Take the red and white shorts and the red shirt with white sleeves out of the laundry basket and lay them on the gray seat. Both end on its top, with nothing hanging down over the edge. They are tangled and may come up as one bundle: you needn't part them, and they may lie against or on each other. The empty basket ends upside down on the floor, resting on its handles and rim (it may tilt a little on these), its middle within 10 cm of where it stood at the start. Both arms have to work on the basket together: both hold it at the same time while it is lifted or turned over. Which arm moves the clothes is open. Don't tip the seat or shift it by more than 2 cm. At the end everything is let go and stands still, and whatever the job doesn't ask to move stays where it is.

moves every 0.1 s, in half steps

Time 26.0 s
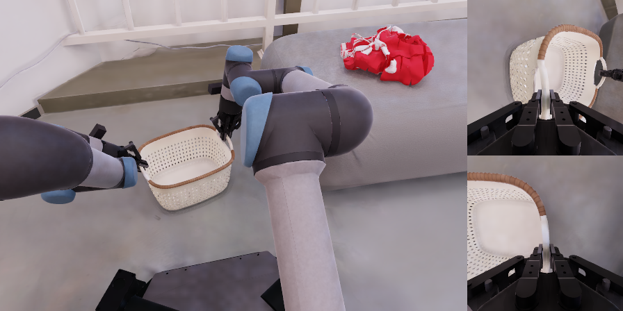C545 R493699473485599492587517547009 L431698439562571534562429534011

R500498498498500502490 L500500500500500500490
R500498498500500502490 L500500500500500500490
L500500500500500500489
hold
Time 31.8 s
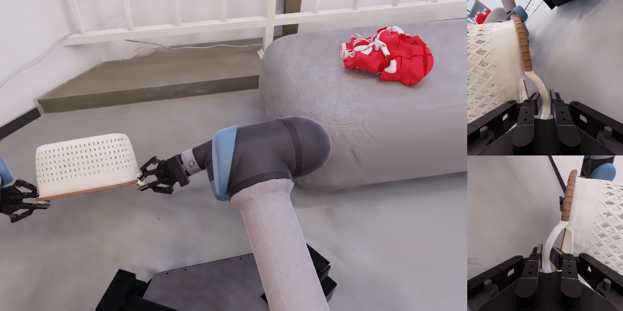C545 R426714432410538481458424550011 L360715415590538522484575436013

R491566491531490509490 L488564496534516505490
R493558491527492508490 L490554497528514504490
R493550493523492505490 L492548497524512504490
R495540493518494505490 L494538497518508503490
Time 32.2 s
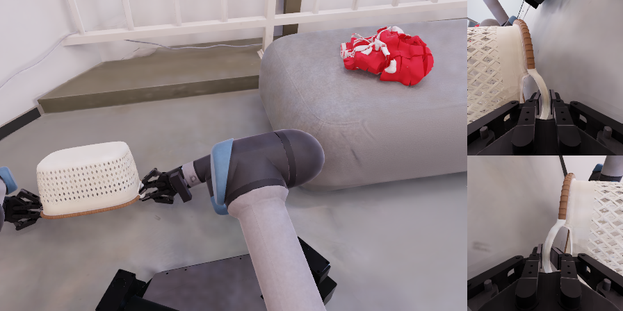C545 R426724430409537483459415534011 L359724415591536520477584452012

R495534495516494502490 L494532499516506502490
R496520497510496501490 L496516499508504501490
R496508499 L498506500
hold
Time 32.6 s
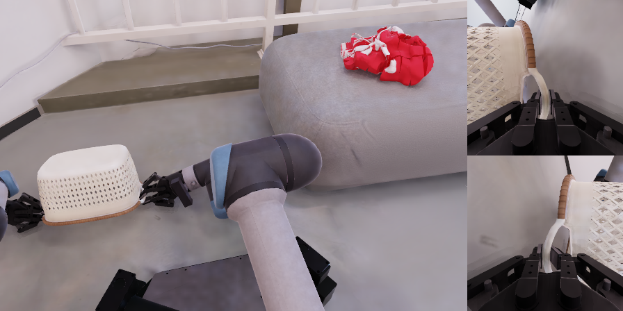C545 R425727430409537483459413529011 L358728415591536520475586456012

hold
hold
hold
R498500500500500500514
R498500500500500500510
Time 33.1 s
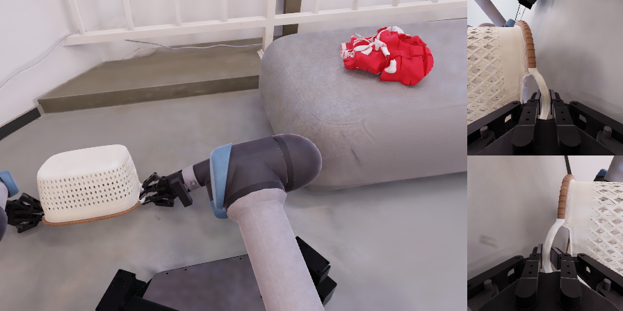C545 R425727430409537483459413529015 L358728415591536520475586456011

R498500500500500500510
L498498500502500500490
L500500500502500500490
L500500500500500500490
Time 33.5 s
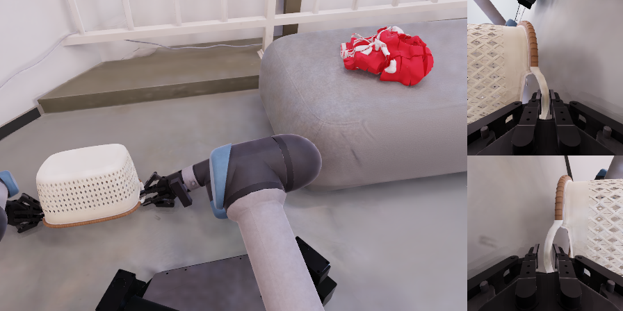C545 R425727430409537483459413529021 L358728415591536520475587457011

hold
hold
hold
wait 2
R520492503
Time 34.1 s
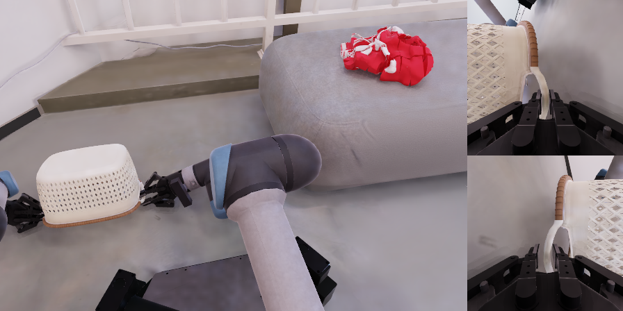C545 R425727430409537483459413529021 L358728415591536520475587456011

R541484508
R555454512501500496500
R553430514501500490500
R537390511505500481500
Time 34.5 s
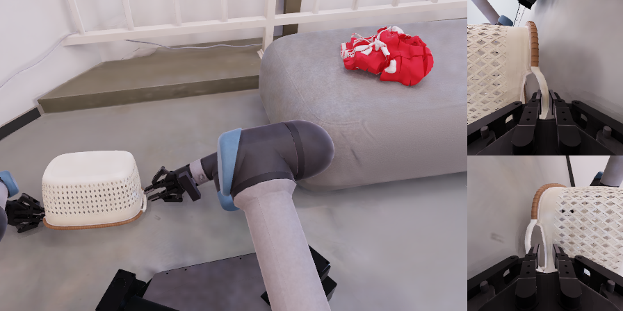C545 R433720430411541482456415529021 L358728415591536520475587456011

R523372509506502473500
R515354506509502469507 L509494505502500500490
R518354505507500467507 L521490509
R527352496507500465516 L536482517506502503490
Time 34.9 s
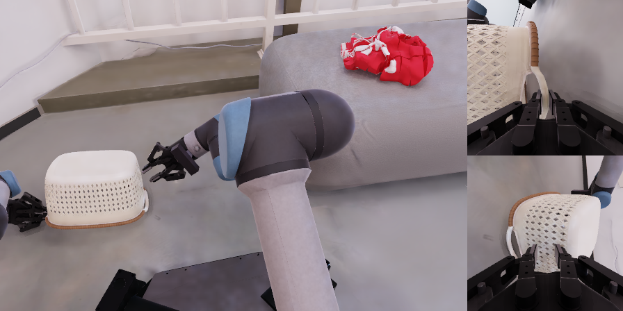C545 R436700431419556485442423526028 L360727415591536520475587457011

R538356489508500463510 L543480521506502503490
R556364480510500461525 L556478529508504503490
R569372474508500459516 L564478532508504503490
R580386465508500459533 L575486537509504505490
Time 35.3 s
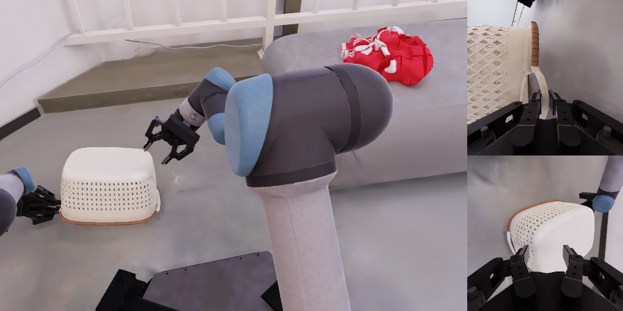C545 R446674428437577488423441523054 L371724420591537520472588462011

R584396462508500461520 L581492540511504506490
R576414465507500467529 L587498541511504506490
R567422468506500471517 L587496541511506506490
R539452480505500482513 L587498541509504505490
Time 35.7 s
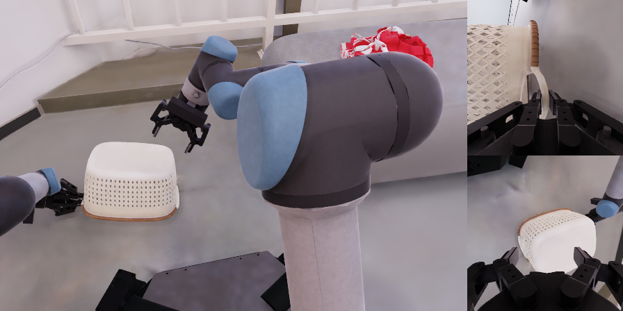C545 R459659423455589491412457521084 L386724428590539519468589468011

R520476489503498492500 L587498543510504503490
R502496498 L587498543510504503490
R502496498 L587498541512506504490
R502496498 L585498541511506506490
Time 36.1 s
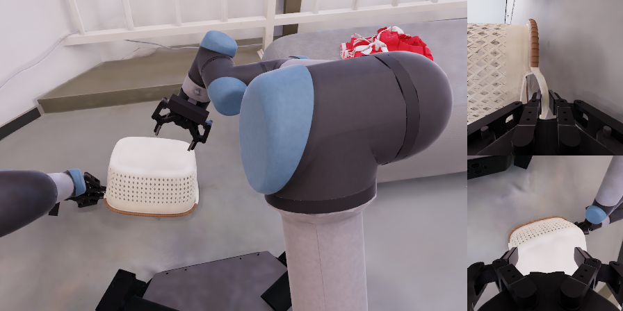C545 R460658422456590492411459520084 L400724434590540519465590474011

R502496498 L583498539509506505490
L574504535507504505490
L568514530508504503490
L553524524506502503490
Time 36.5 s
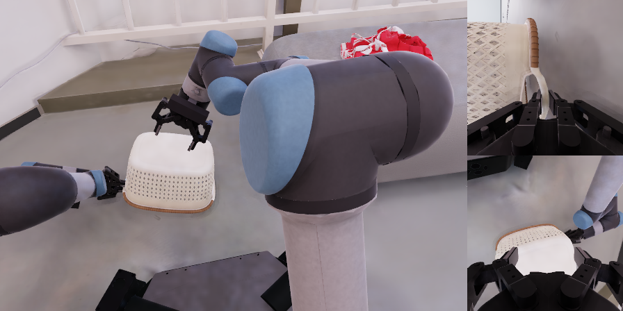C545 R460658422456590491411459520084 L414725441589542519462590481011

L546528519504502503490
L530526513
L525524510504502501490
L514516504
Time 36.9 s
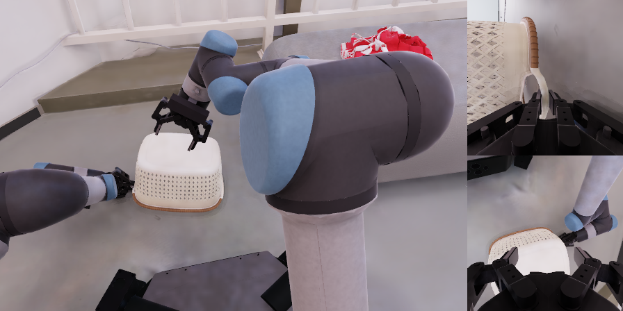C545 R460657422456590492411458519084 L420729444589542519461590483011

L508508503
hold
hold
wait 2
L500502500500500500514
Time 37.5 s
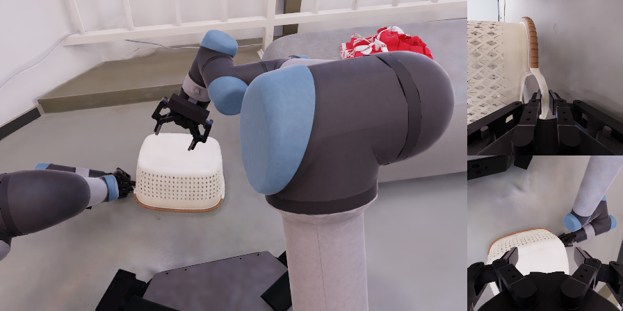C545 R460657422456590492411458520084 L421729444589542519461590484011

L500502500500500500511
L500502500500500500511
hold
hold
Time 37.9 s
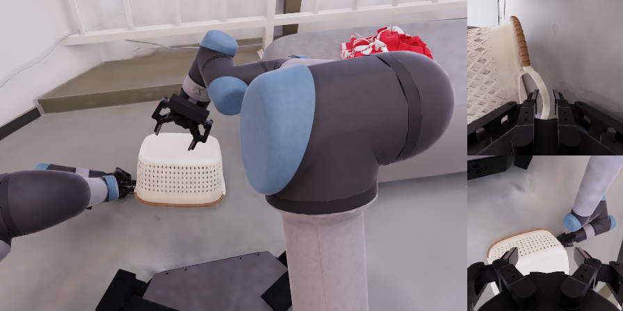C545 R460657422456590492411458520084 L421730444589542519461590484021

hold
hold
hold
hold
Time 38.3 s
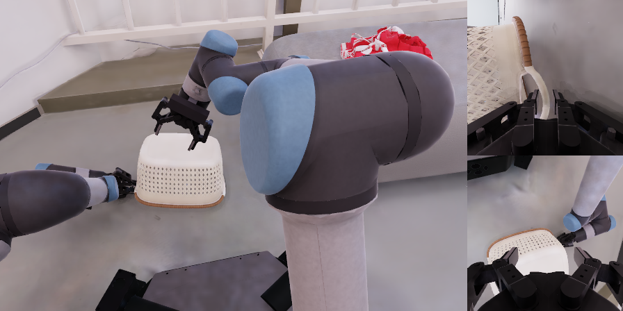C545 R460657422456590492411458520084 L421730444589542519461590484021

hold
hold
L486494496
L473486494
